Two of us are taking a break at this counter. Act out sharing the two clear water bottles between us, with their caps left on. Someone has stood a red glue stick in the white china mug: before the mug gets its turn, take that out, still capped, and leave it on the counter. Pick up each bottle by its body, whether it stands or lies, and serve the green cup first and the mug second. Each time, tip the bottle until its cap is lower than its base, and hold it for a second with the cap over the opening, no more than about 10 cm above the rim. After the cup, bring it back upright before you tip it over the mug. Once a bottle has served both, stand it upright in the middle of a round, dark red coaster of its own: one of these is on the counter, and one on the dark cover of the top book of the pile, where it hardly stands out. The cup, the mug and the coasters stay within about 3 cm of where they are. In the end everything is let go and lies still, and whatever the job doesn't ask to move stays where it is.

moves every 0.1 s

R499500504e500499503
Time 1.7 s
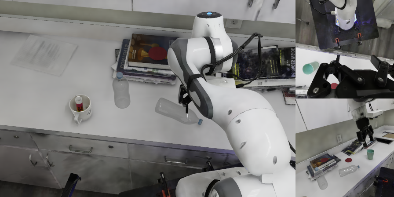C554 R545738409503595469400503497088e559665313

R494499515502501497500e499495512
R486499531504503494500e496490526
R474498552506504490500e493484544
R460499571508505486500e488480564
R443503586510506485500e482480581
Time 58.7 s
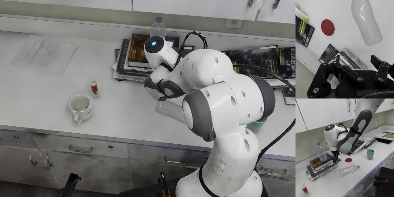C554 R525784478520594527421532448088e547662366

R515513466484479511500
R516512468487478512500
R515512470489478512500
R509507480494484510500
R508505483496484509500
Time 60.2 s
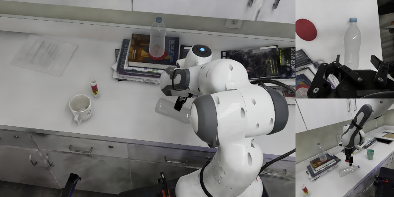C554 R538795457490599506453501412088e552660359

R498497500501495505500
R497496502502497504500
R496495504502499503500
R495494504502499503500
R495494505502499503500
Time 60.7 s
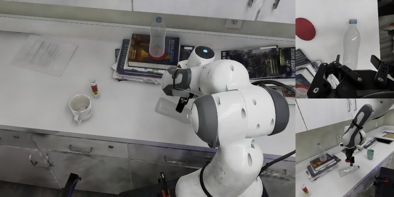C554 R538795456489599506455500411088e552660359

R495494505502499503500
R496495505
R497497504
R498498503
R498500503
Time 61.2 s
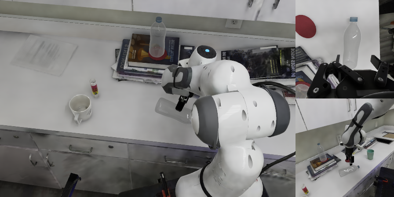C554 R537794457486599508456501410088e552659358

R499500502
R499500502
R500500502
R500501502
R500501502
R500501502
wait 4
R499514501
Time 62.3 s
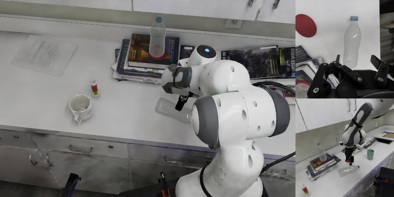C554 R537794457486599508456501410088e552660359

R497527502
R495540502
R495549502499500499500
R495553502
R494554502
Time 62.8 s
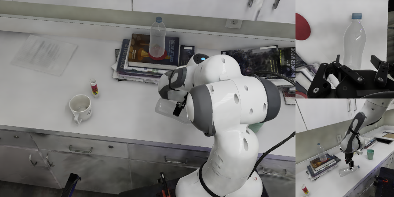C554 R536807458487599508455501411088e550663370

R493547503
R492540505
R493530505
R494522505
R496513504
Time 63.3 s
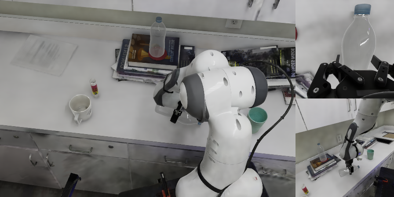C554 R534821458488599507455501411088e547668382

R498506503
R499501503
R499499502
R499499501500500501460
R500499500500500501460
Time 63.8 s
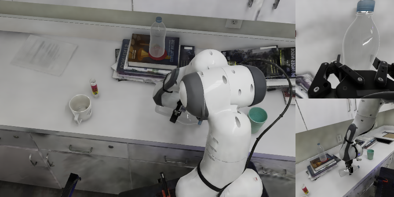C554 R533822459487599507455501411080e547669384

R500500500500500501460
R500500500500500500460
R500500499500500500460
R500500499500500500460
R500500499500500500460
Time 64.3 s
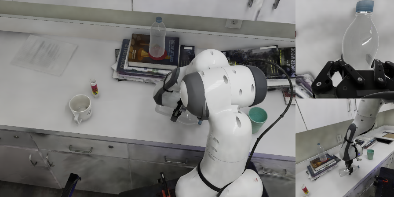C554 R533822459487599507455501411066e548668383

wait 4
R500493499
R500485499
R500469499
R500453499
R500436496
R502424494
R503440491
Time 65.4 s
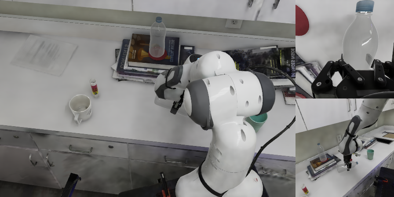C554 R532807462486599509456502410066e549664373

R504460490
R505481488497501498490
R506494487497501498490
R505499489496501498490
R505498490497501498490
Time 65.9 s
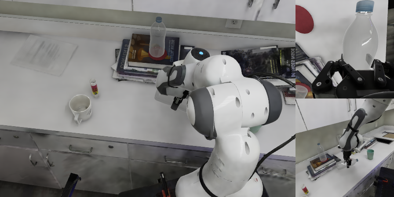C554 R533800460486599508456501410066e550661366

R504496493
R502495495
R499495497
R498497498
R498499499
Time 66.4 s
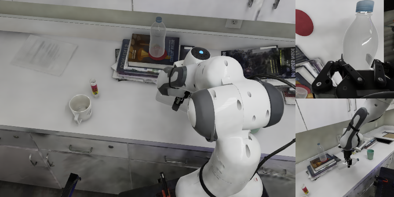C554 R533799459487599507455501411066e551661364

hold
hold
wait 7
R508493507503500495490
R516485512505499490490
R525476518509500484490
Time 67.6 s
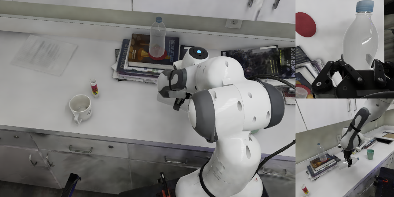C554 R536798460493599508457505410066e551661363

R529468522512500481490
R533464523513500480490
R534463522513500480490
R536464522513500480490
R536466520513500479490
